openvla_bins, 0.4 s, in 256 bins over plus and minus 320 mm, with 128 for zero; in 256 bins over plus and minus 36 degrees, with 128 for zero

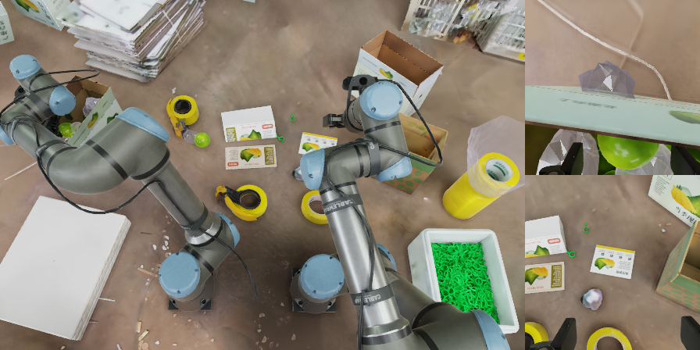R 236 -139 1027, 2 1 100, 100 1 -2, 87. L -706 -172 1317, -13 42 90, 25 -86 44, 72. Camera 1269, -1 -46 -89

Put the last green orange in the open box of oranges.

128 128 128 128 128 128 255 136 122 121 127 132 132 208
